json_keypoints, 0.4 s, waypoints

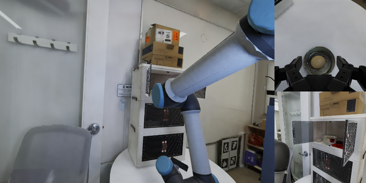R 414 -26 85, 25 -65 -72, -93 -36 0, 74. Camera -68 461 628, 94 -35 -3, -35 -94 6
{"arm": {"points": [383.6, 51.6, 171.3, 457.6, -9.6, 85.3, 369.9, -43.4, 85.4]}}

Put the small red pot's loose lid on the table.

{"arm": {"points": [438.4, 28.4, 293.9, 530.9, -10.0, 212.7, 452.0, -59.9, 201.0]}}
